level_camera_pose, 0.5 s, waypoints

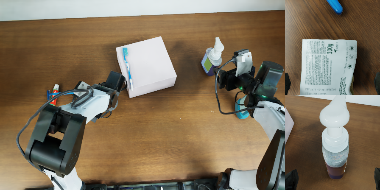R 306 768 406, -31 51 80, 94 2 35, 86. L -197 878 306, -49 83 27, 47 -1 88, 91. Camera 899, 0 93 36, 100 0 0
R577692351469551580594502535086 L451720326451583527547499588091

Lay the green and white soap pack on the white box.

R577692351469551580593502535086 L450720325451583527549500587092
